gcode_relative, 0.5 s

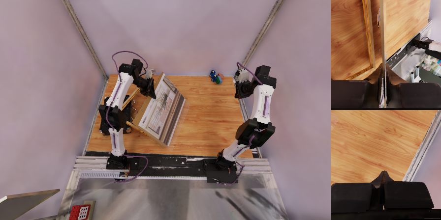R 364 -400 239, 53 20 -83, 33 -94 -1, 0. L 353 104 244, 2 -66 -75, -32 -72 62, 6. Camera -167 14 959, 51 2 -86, 1 -100 -2

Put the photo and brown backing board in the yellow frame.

T2 G91 G1 X-0.2 Y0.0 Z0.4 A-0.1 B0.0 C-0.3 S0.0
